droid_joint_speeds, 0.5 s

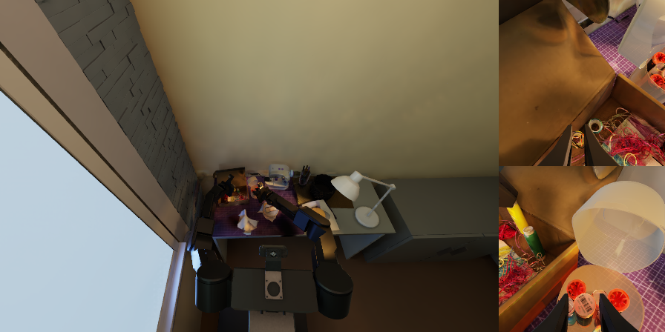R joints -54 10 75 -54 -56 4 11, 611 62 68, 61 66 -44, 73 -68 0, 25. L joints 39 -22 -17 60 31 -33 -45, 624 208 97, 63 -46 -63, -60 -80 -1, 10. Camera -95 61 1216, 63 3 -78, 3 -100 -2

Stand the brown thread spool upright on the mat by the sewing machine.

[-0.01, -0.02, 0.00, 0.05, 0.00, 0.02, -0.02, 0.75, 0.00, 0.01, -0.02, -0.05, -0.03, -0.01, 0.06, 0.92]
